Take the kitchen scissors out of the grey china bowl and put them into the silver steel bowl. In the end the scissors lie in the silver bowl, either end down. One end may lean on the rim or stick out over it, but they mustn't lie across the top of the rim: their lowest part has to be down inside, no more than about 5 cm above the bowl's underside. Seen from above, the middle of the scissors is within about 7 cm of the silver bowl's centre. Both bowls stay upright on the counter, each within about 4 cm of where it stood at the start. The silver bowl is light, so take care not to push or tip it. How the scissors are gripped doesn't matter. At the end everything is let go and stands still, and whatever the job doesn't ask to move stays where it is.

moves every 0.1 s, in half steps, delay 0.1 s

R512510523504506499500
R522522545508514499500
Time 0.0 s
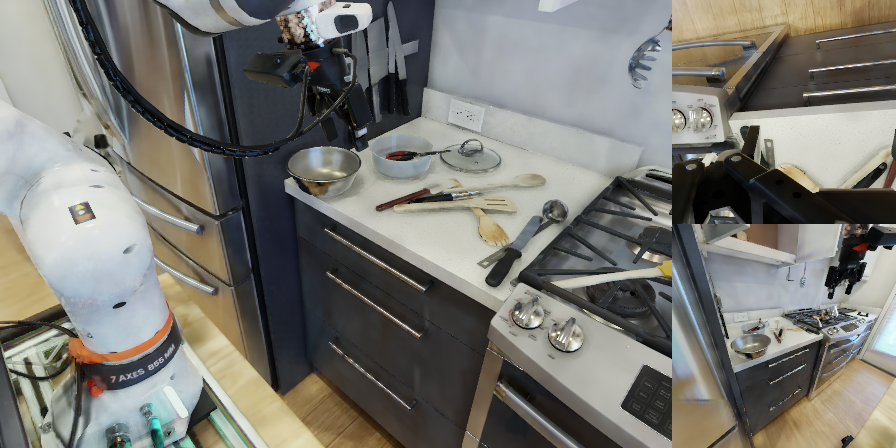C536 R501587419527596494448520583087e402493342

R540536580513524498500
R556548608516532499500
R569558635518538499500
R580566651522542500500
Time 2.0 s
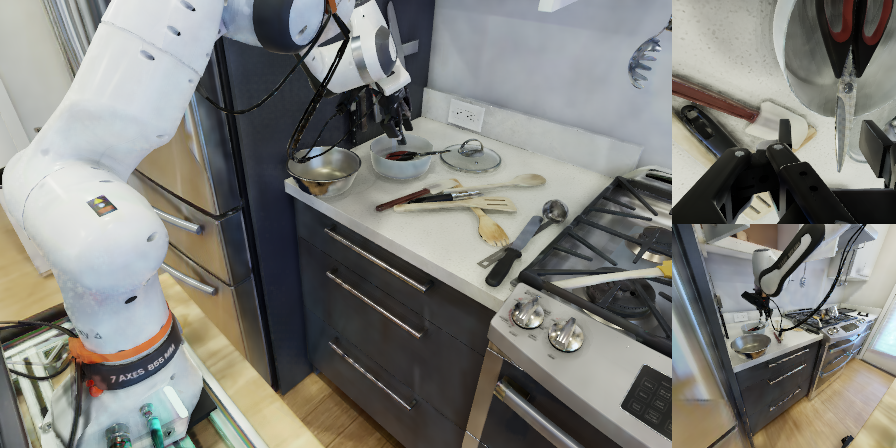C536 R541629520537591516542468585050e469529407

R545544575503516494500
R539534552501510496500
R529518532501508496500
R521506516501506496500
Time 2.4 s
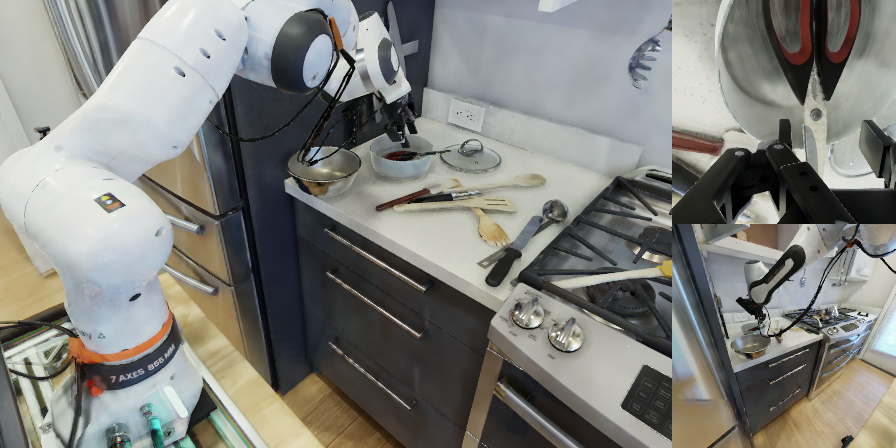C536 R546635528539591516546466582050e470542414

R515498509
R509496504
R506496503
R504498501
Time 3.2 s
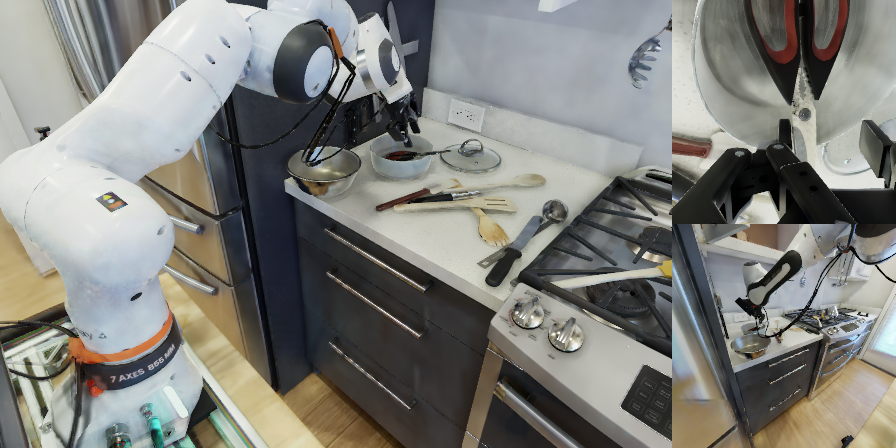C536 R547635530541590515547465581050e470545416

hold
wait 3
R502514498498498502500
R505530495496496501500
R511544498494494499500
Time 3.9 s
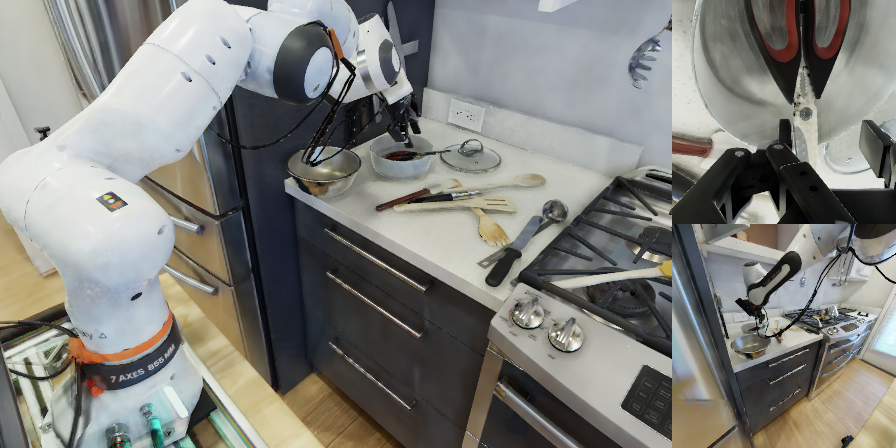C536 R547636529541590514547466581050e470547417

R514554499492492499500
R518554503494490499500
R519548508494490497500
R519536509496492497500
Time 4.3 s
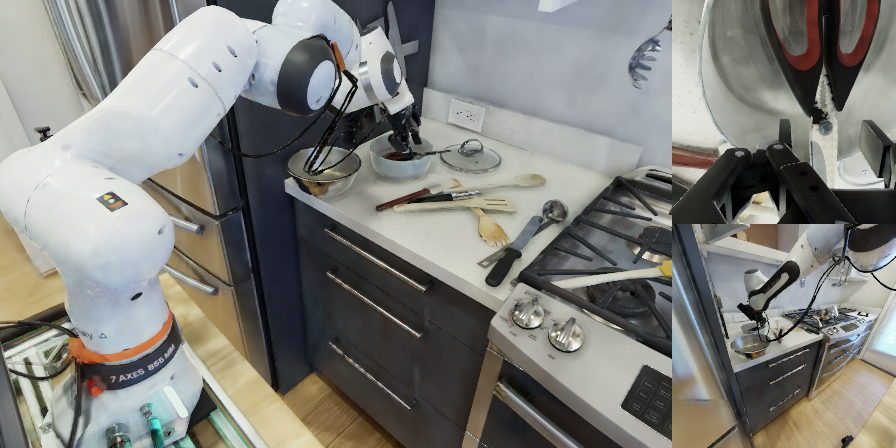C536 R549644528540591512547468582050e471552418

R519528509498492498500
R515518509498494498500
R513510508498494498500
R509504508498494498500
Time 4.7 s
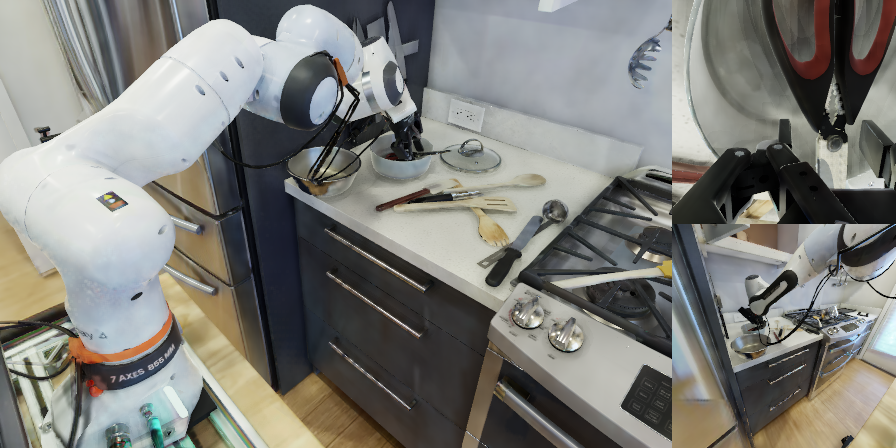C536 R551648529541591512547468582050e472557418

R505500505498494500500
R504500503496494499500
R502500502496494499500
R502500502498494500500
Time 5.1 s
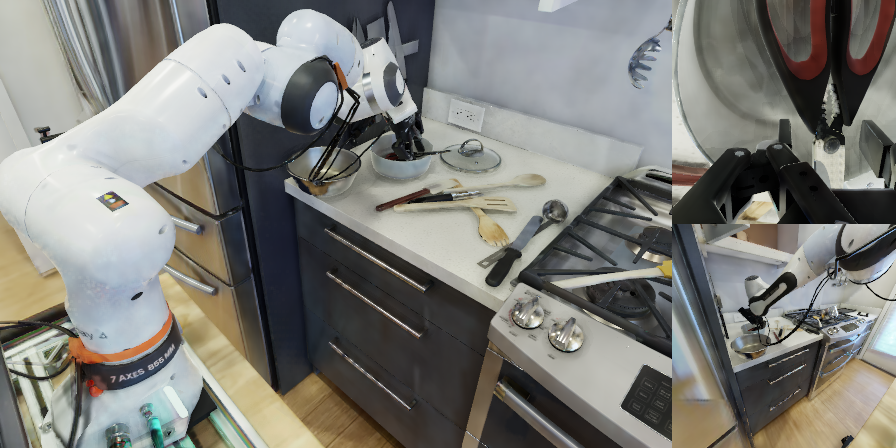C536 R551648529541590512546468583050e472558419

hold
hold
hold
R500500500500498500460
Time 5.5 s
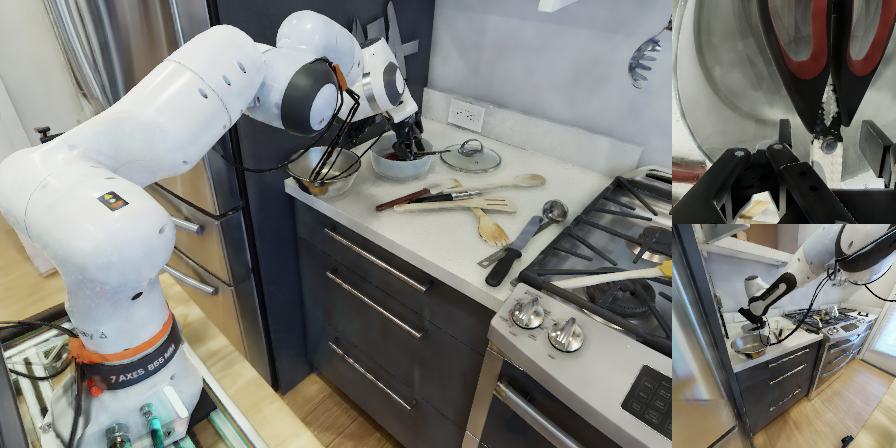C536 R551648530541590512544469584050e472559419

R500500500500500500460
R500500500502500500460
R500500500502500500463
R500500500502500500469
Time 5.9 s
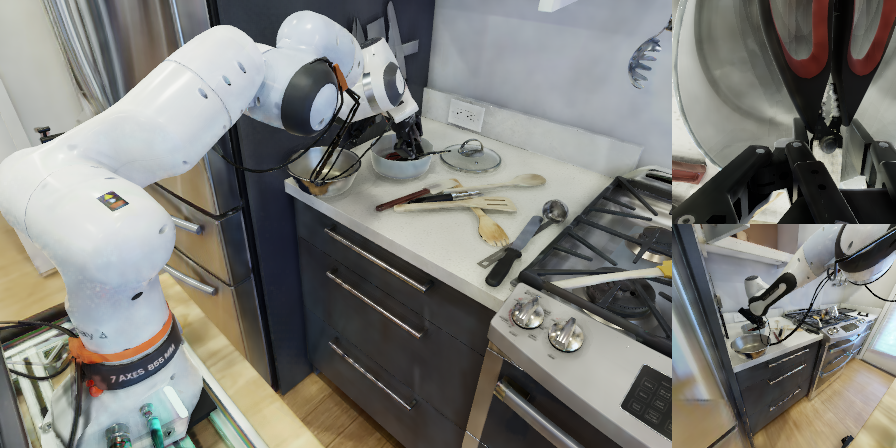C536 R552648529541590512544469584031e472559419

R500500500500500500469
R500500500500500500469
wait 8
R500482500
R500464500
R500434500
R498404500
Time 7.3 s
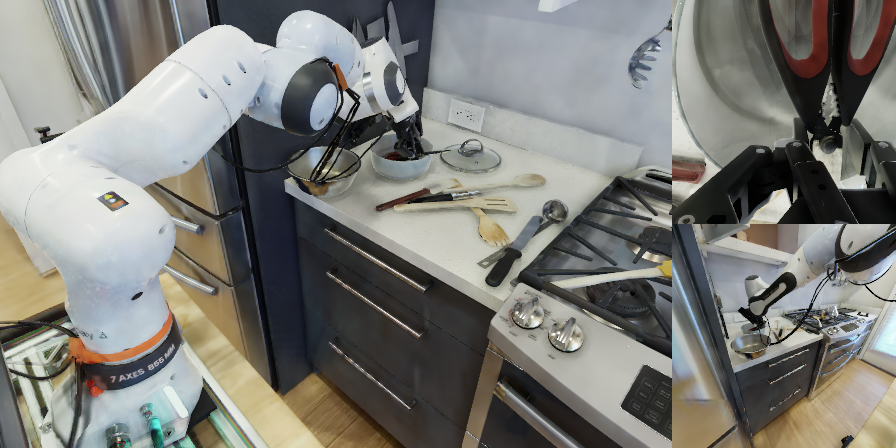C536 R552647530541590513544468584031e471557419

R482376485498498500490
R463362469496496501490
R424388439494494501490
R388420413491492503490
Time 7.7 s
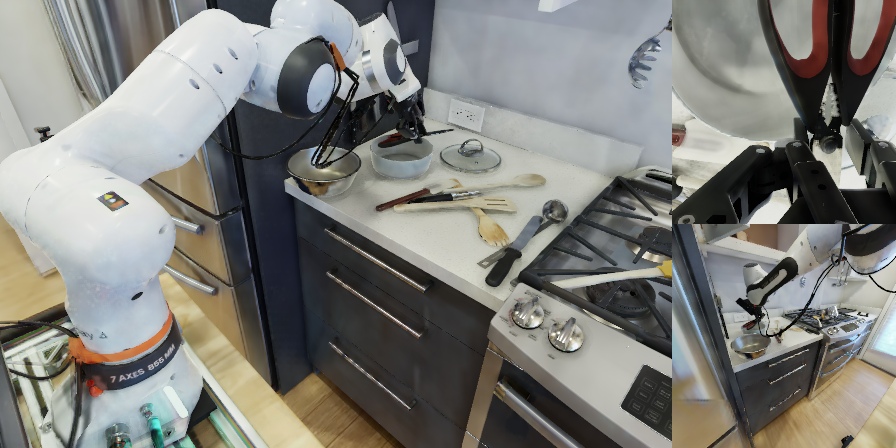C536 R551630531543589516541465584031e469547416

R360456395491492503490
R346480385494492501490
R337496381492492499490
R332500382492492497490
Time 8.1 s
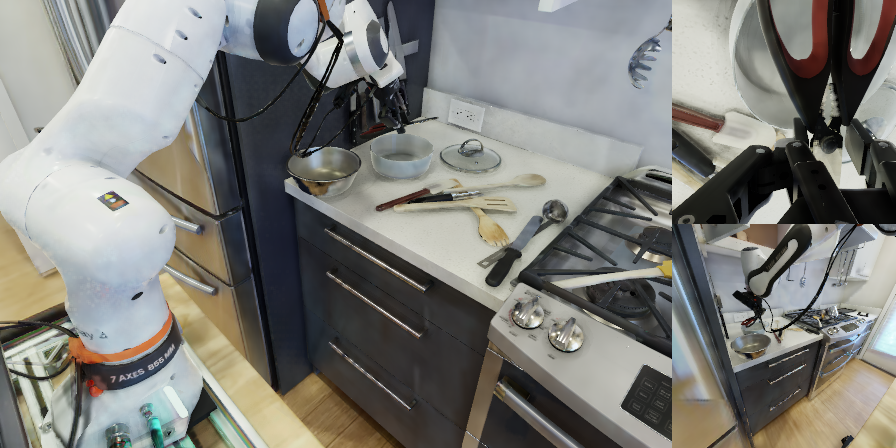C536 R534625523541590516536468587031e463528410

R338492395494494497490
R346484407497494495490
R368484423499494494490
R386488435501496494490
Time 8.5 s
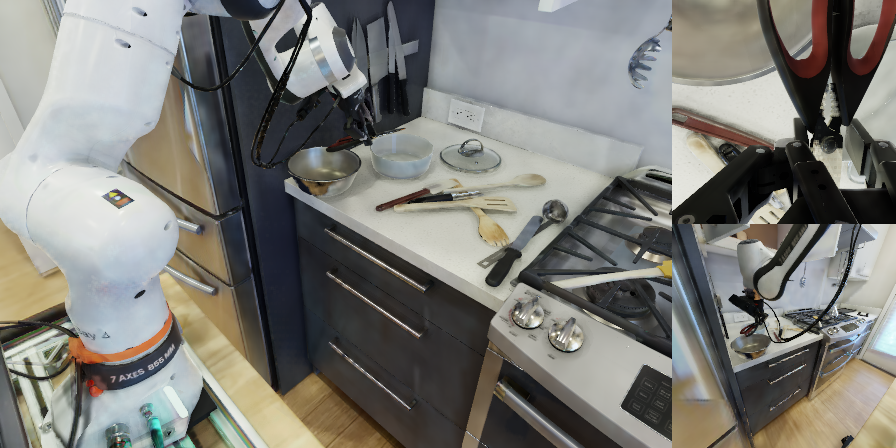C536 R512627513540590515532471590031e455515404

R418498448
R442506461
R466502474
R481494482
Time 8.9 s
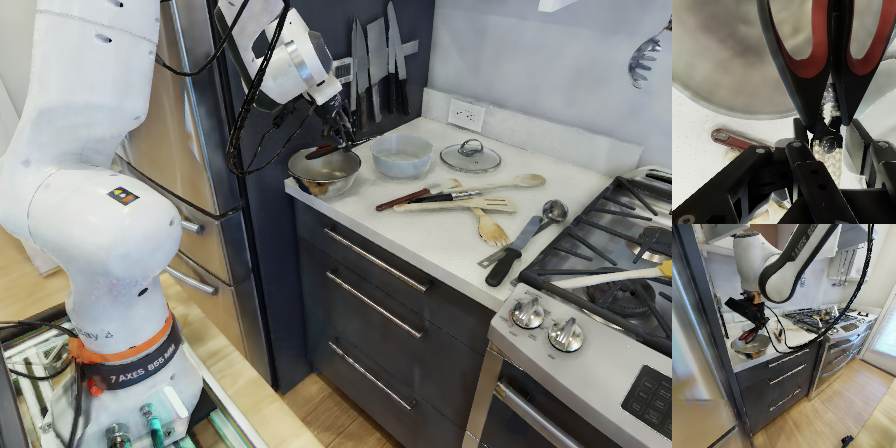C536 R503630508540590515531471591031e451510402

R488486490
R489482492505500495490
R487482494505500495490
R487482494
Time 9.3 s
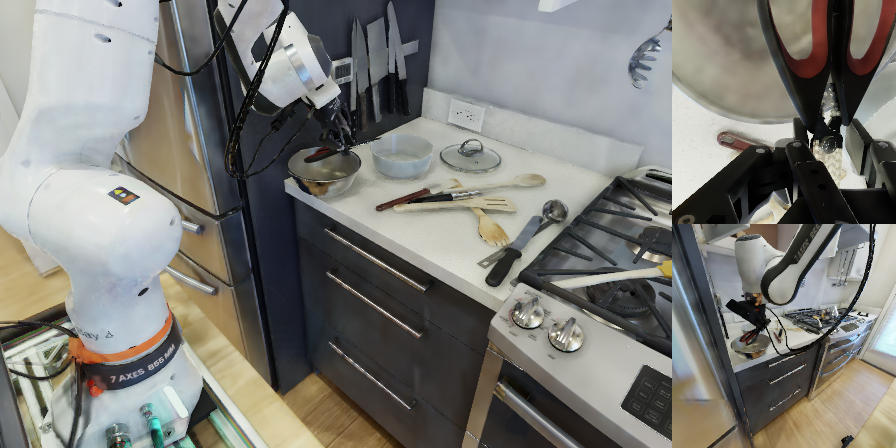C536 R503630507541590515531471590031e450510401

R487484492
R491488494
R495494495
hold
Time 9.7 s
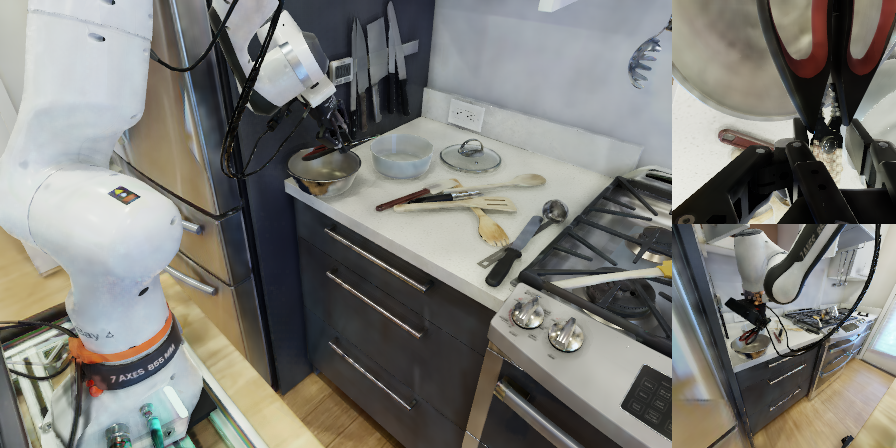C536 R501628506542589516531469590031e449508400

hold
R504504503
R503504505
R503502505
R501502504
R501502504
R501502504
R501502504
R501502504
R501502504
R501502504
R501502504
R501502504
R501502504
R501502504
R501502504
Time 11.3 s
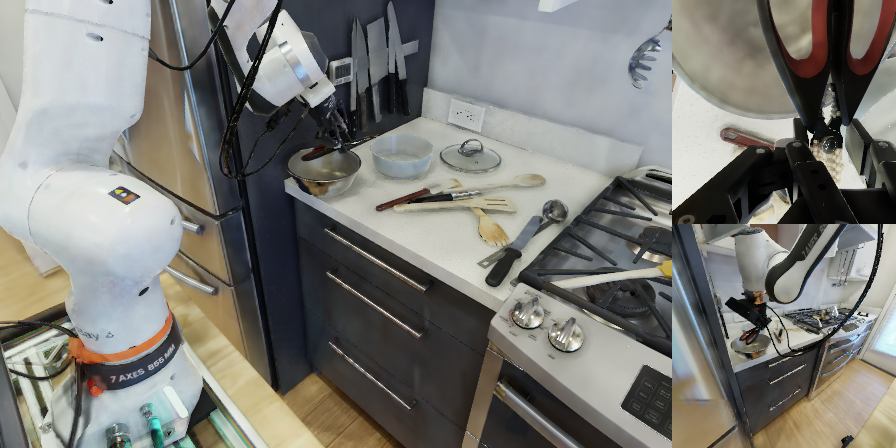C536 R501628506542589516531469590031e449508399

hold
hold
hold
hold
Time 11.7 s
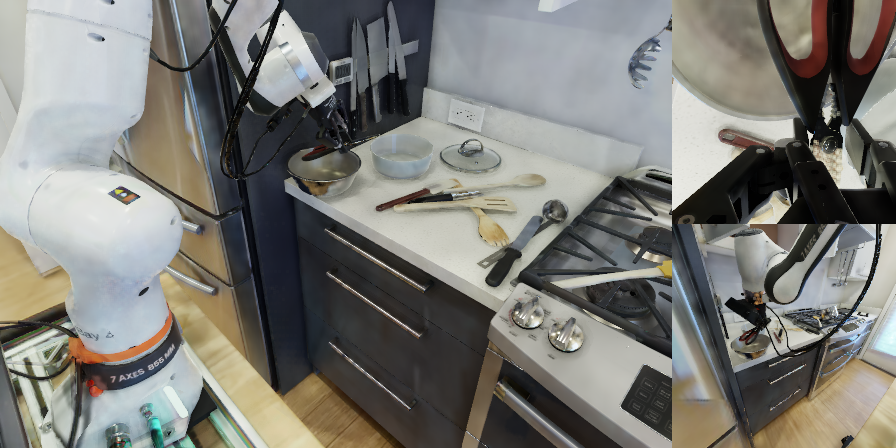C536 R501628507542589516531469590031e449509400

hold
R492514499
R484528497
R482548499
R482564499
R488570498
R494568497
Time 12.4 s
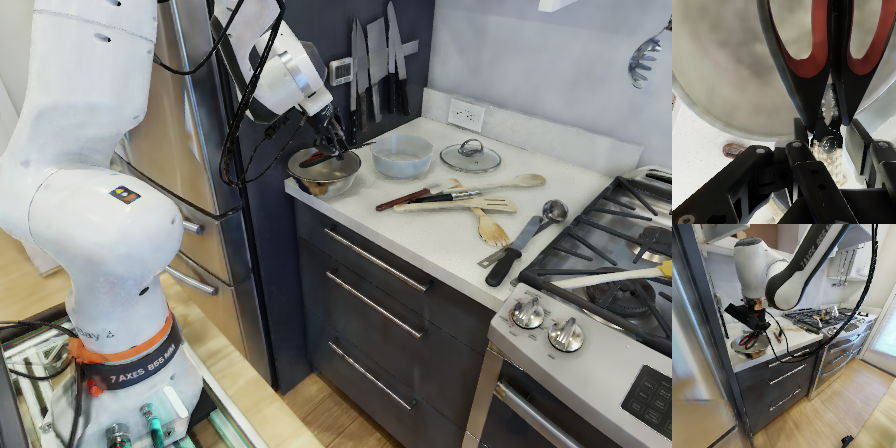C536 R499636506542589516530470590031e450511403

R500556500
R504544503
R503528505
R503518505
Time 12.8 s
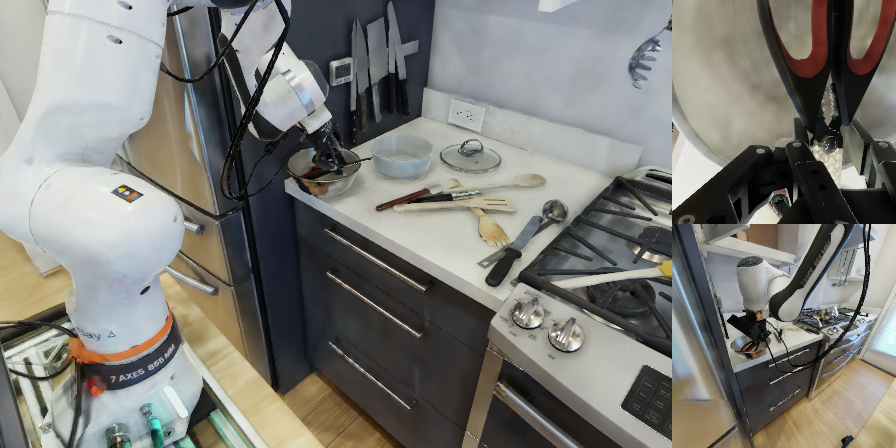C536 R498644506541590516530470591031e451515406

R503508505
R502502502
hold
hold
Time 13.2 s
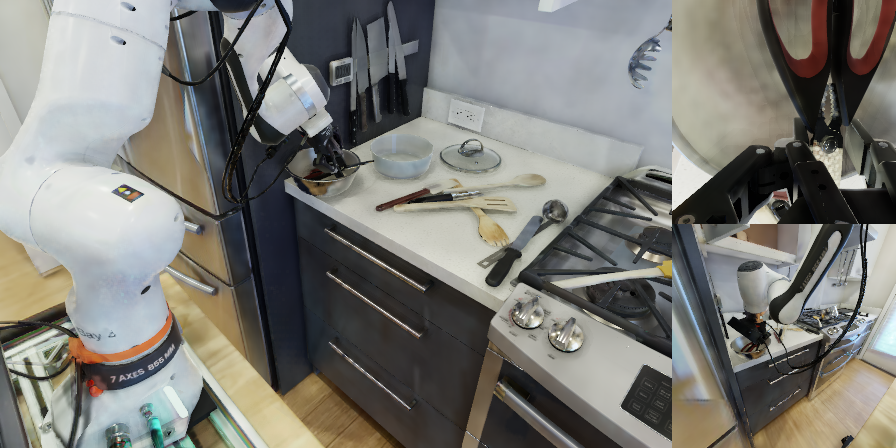C536 R498645506541590516530470590031e451516407

R500500500500502498514
R500500500500502498513
R500500500500502498513
R500500500500502500507
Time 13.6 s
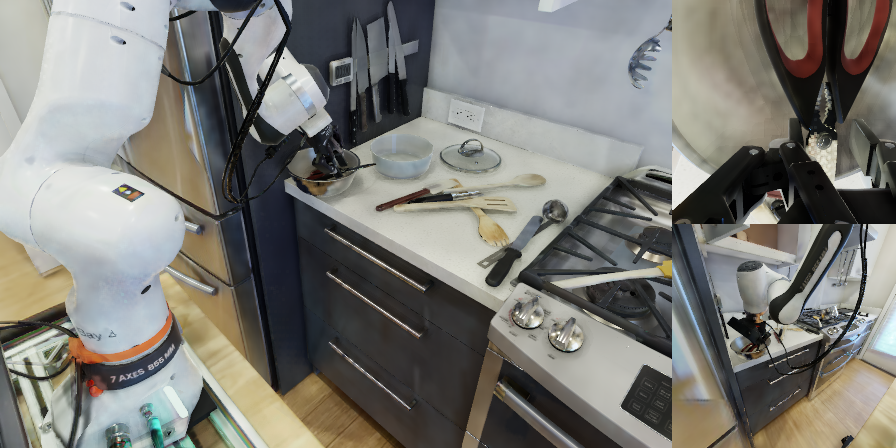C536 R498645507542589516530469590044e451516407

hold
R503502496
R503502496
hold
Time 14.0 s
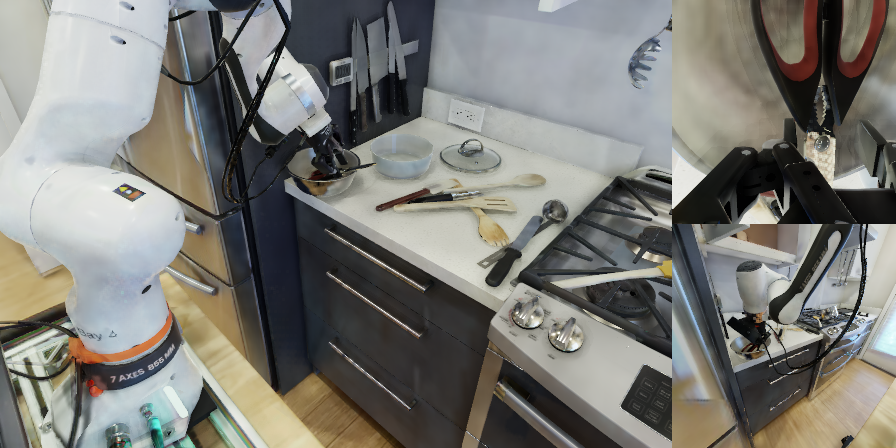C536 R499645507542589516531469590044e451516407

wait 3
R493488495
R485472491
R475448483
R464424475
R457410458498498500540
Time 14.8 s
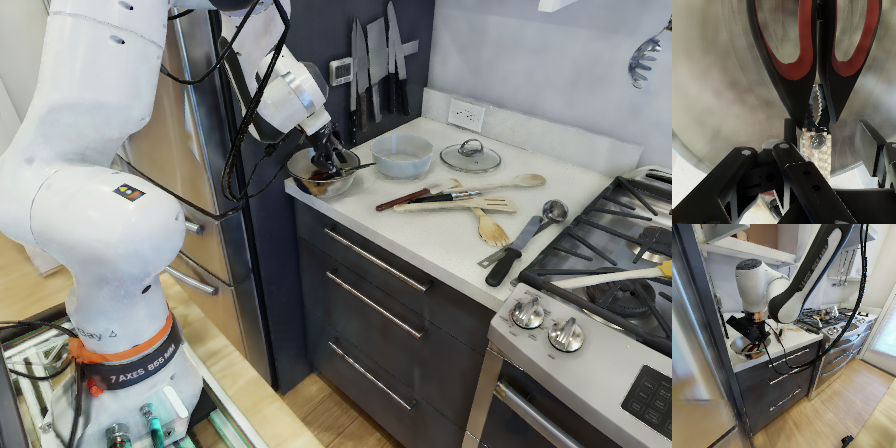C536 R497642508542589517532468589044e450513405

R452402440496498499540
R458414431494498499540
R462428428494498499531
R473452438494498501522
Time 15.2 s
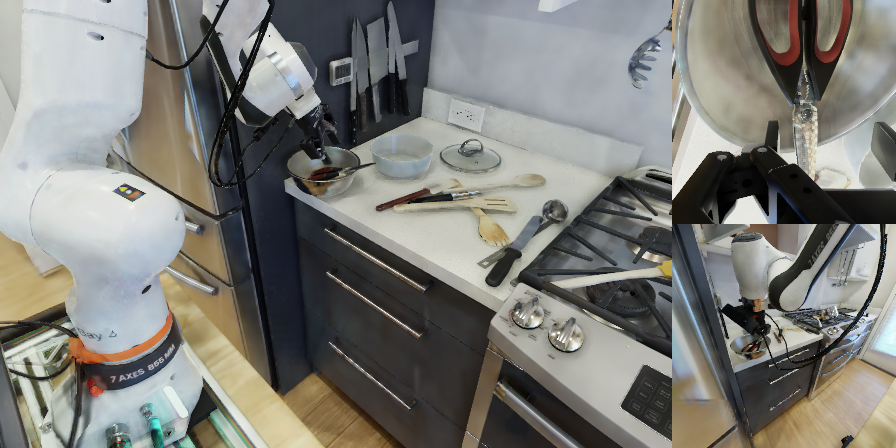C536 R492630504543589518532466589074e446507399

R481472450494498501513
R488484463492496501505
R491490470492496501500
R492492476494496501500
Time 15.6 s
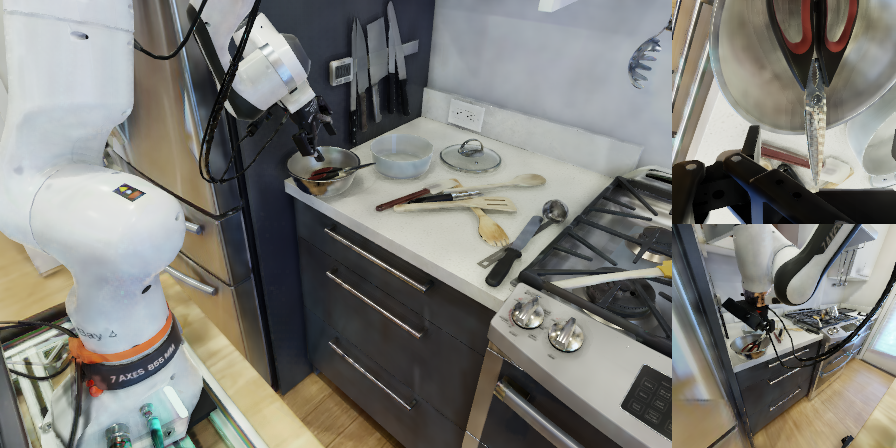C536 R491628501542589518532467589087e444504395

R492492476494498501500
R493490481
R497490485
R499492492
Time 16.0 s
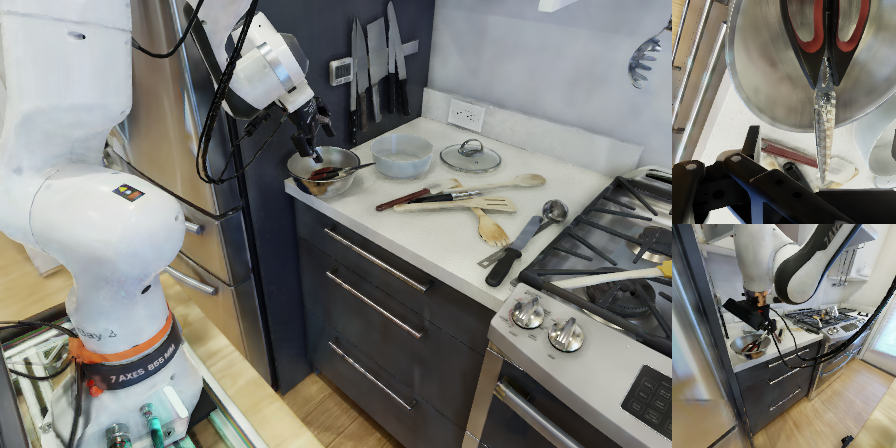C536 R490627498542589516531469590087e443503394

R501496496
hold
R502504502
R501504504
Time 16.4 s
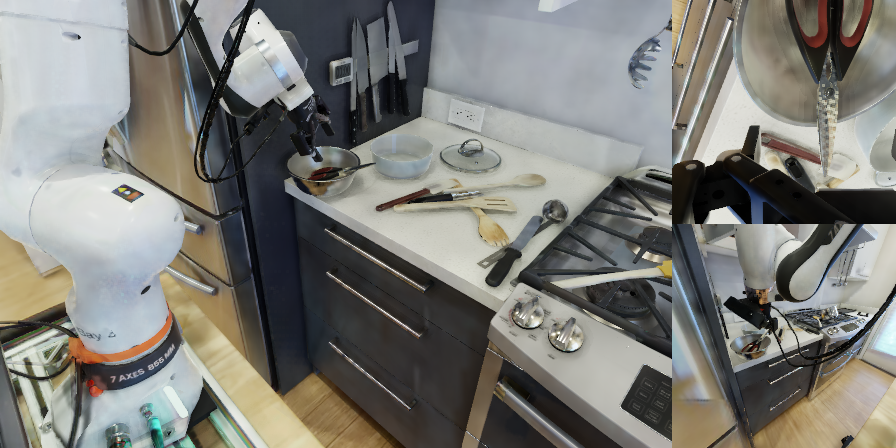C536 R490626497542589516531470590087e443502393

R501504504
R501504504
R501504504
R501504504
R501504504
R501504504
R501504504
R501504504
R501502506
R501500506
R501500506
R501498506
R501500504
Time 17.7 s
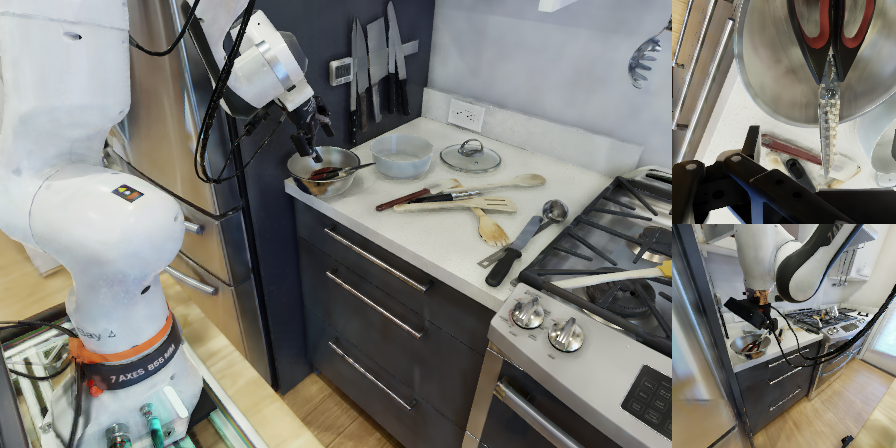C536 R490627498542589516531470590087e443502393

hold
hold
hold
hold
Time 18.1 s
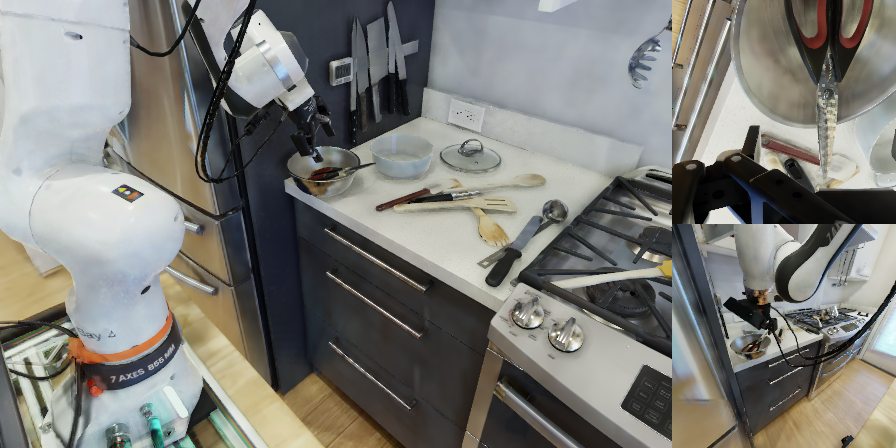C536 R490627498542589516531470590087e443502394

hold
hold
hold
hold
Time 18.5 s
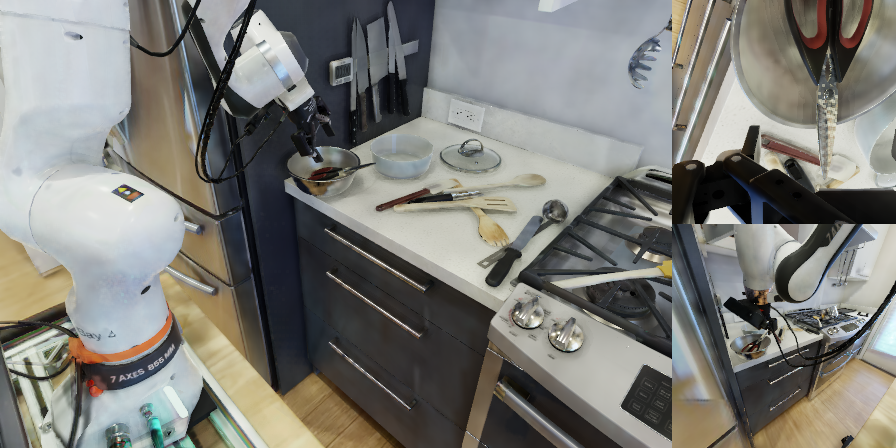C536 R490627498542589516531470590087e443502394

hold
hold
hold
hold
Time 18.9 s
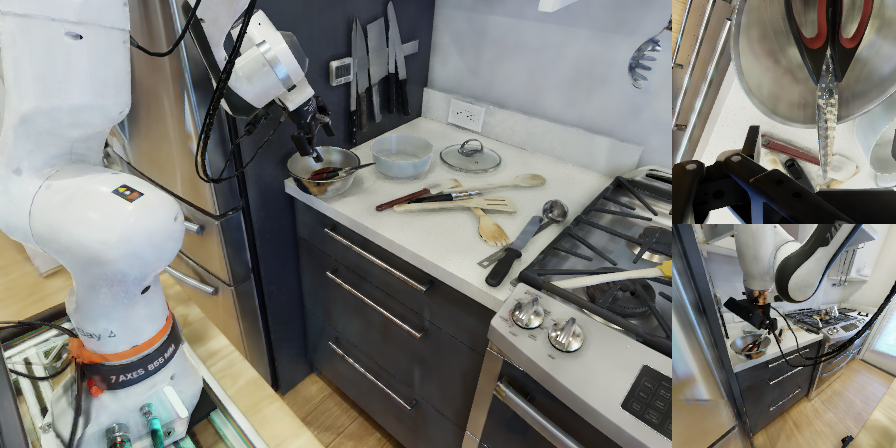C536 R490627498542589516531470590087e443502394

hold
hold
hold
hold
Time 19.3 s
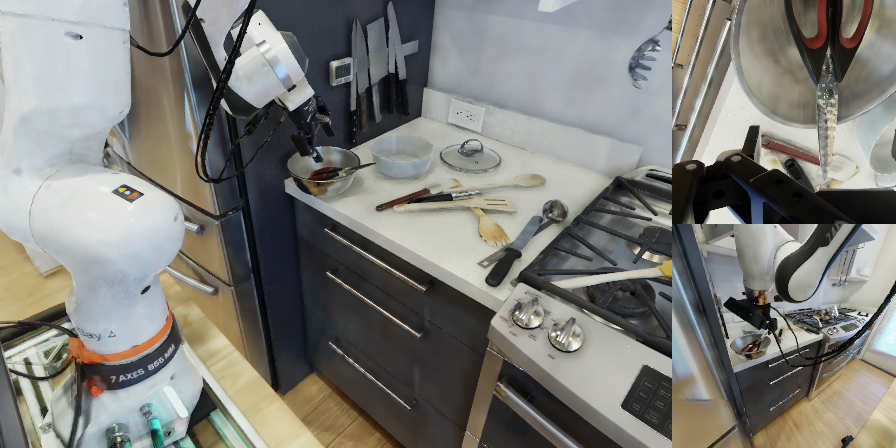C536 R490627498542589516531470590087e443502394

done
